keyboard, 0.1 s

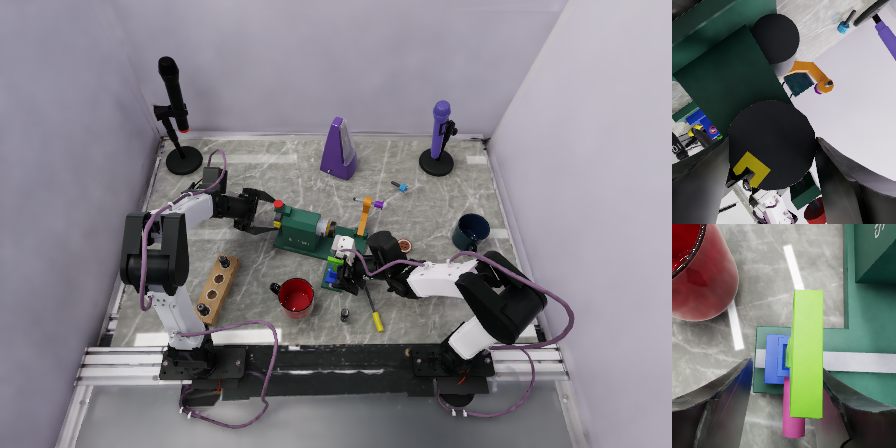R 34 927 381, -84 51 17, 22 3 98, 47. L -137 868 532, 75 61 24, 21 -57 80, 67. Camera 978, 3 86 51, 100 -3 0

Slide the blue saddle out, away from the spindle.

R> x1 L> x13
